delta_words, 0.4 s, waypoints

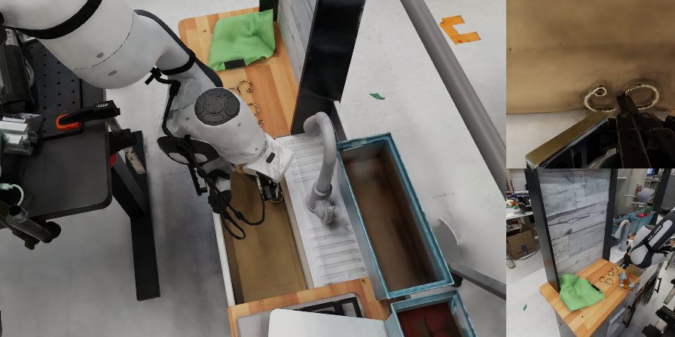R 35 867 399, 29 96 4, -21 2 98, 3. Camera 941, -1 89 45, 100 1 0

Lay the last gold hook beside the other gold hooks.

R left 30 up 104 away 6 tipleft 1 close 3
